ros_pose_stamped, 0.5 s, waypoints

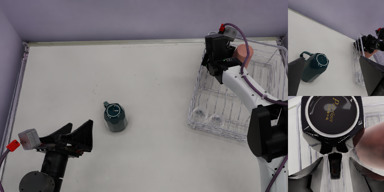R 601 -240 78, 71 -33 -62, -41 -91 1, 43. L 281 237 256, 99 -16 5, -15 -77 62, 88. Camera 34 55 929, 44 -1 -90, -3 -100 -1
right_pose: {position: {x: 0.6005, y: -0.2402, z: 0.0776}, orientation: {x: 0.881, y: -0.188, z: 0.424, w: 0.097}}
right_gripper: {position: 0.0426}
left_pose: {position: {x: 0.2811, y: 0.2374, z: 0.2562}, orientation: {x: 0.668, y: 0.175, z: 0.661, w: 0.294}}
left_gripper: {position: 0.0884}

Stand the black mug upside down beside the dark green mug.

right_pose: {position: {x: 0.6001, y: -0.2387, z: 0.0777}, orientation: {x: 0.882, y: -0.181, z: 0.426, w: 0.090}}
right_gripper: {position: 0.0000}
left_pose: {position: {x: 0.2811, y: 0.2374, z: 0.2565}, orientation: {x: 0.667, y: 0.175, z: 0.661, w: 0.294}}
